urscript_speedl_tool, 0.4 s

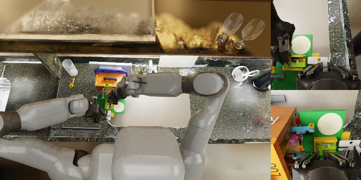R -150 1074 308, -50 86 1, -4 -1 -100, 12. L -154 1082 205, 37 93 -1, -4 0 -100, 14. Camera 1217, 1 94 33, 100 -1 0

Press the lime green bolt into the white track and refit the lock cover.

speedl(in_tool([0.003, 0.002, 0.008, 0.00, 0.00, 0.00]), a=5) # right
rq_move(255) # right
speedl(in_tool([0.000, 0.000, 0.000, 0.00, 0.00, 0.00]), a=5) # left
rq_move(255) # left
